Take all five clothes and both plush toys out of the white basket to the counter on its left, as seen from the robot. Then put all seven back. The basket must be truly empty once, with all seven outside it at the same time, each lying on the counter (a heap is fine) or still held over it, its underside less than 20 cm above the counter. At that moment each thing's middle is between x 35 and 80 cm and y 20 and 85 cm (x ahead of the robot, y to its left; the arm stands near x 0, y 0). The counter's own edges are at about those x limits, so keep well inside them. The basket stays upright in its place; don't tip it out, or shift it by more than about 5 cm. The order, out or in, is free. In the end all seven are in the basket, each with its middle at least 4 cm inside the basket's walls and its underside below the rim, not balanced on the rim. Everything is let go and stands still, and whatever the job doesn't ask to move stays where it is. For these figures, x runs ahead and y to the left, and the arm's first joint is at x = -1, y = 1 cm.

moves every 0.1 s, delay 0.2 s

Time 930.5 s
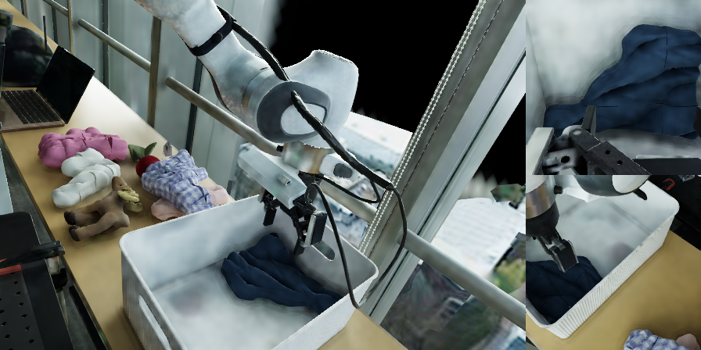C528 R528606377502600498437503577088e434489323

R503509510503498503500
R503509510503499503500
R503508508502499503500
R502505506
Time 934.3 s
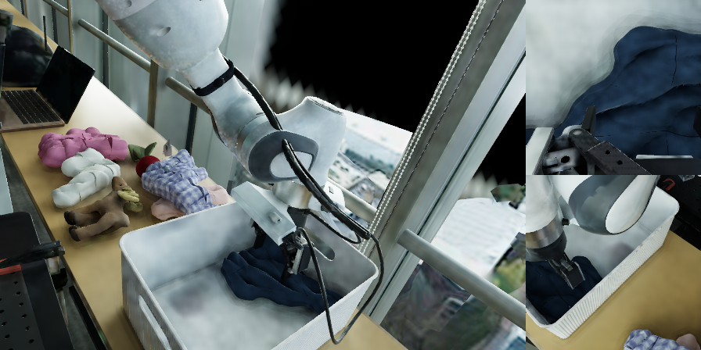C528 R526625379498600499435500576088e439500326

R511521506
R512519506
R512518506
R513517507
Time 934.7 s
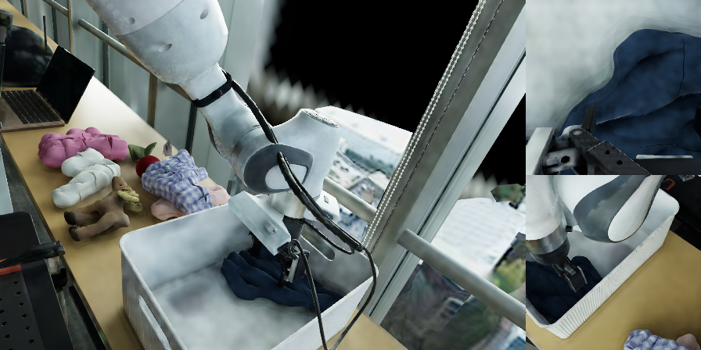C528 R525630379498600499435500576088e440502327

R513517507
R513515507
R513514507
R513513507
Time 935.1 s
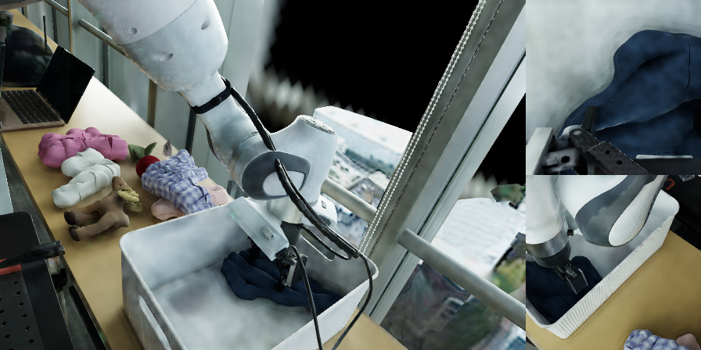C528 R525632379498600499435500576088e440503327

R513511507501499498460
R513511507501499498460
R512511506501499498460
R510513505501500498460
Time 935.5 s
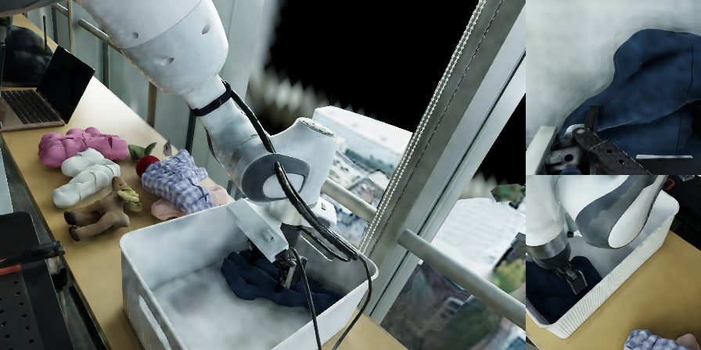C528 R526632379499600499435500576070e441504328

R510513504501500498460
R510510504501500498460
R509505505501500498460
R507504504501500498460
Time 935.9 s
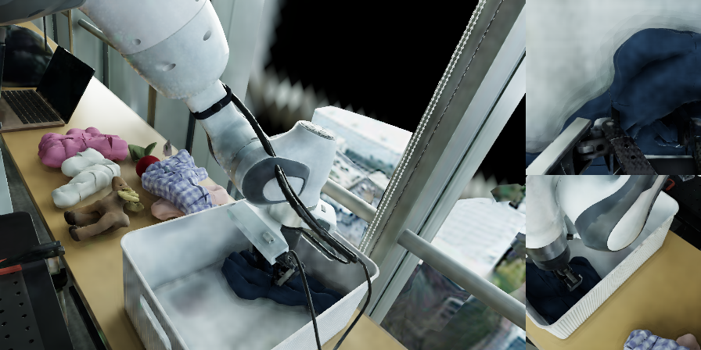C528 R527635379499600499435500576048e441506328

R505502502500500499460
R502501501
R501499500500500500460
R500498499500500500460
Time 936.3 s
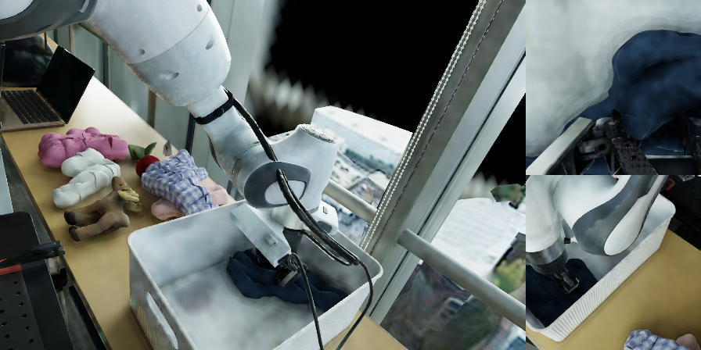C528 R529636381500600500435500576046e442508328

R499498499500500500460
R499498499
R499498499
R499498499
R499498499
R499498499
R499498499
R499498499
R499498499
R499498499
R499498499
R499498499
R499498499
R499498499
R499498499
R498498499
R498498499
R498499499
R498499499
